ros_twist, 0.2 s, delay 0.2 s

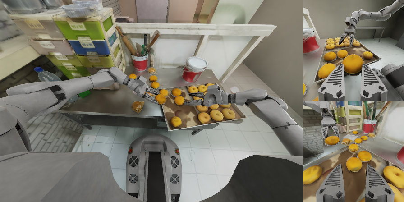R 460 -259 83, 44 68 -59, 84 -54 0, 96. L 440 -20 106, -19 -85 -50, -98 21 1, 70. Base. Head 0 54. Camera 48 25 612, 59 1 -81, 1 -100 0

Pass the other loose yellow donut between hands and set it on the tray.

right_twist: {linear: {x: -0.089, y: 0.320, z: 0.012}, angular: {x: 0.11, y: 0.08, z: 0.65}}
right_gripper: {position: 0.097}
left_twist: {linear: {x: 0.000, y: 0.000, z: 0.000}, angular: {x: 0.02, y: -0.01, z: 0.00}}
left_gripper: {position: 0.069}
cmd_vel: {linear: {x: 0.000, y: 0.000}, angular: {z: -0.01}}
head: {pan: 0.00, tilt: 0.00}
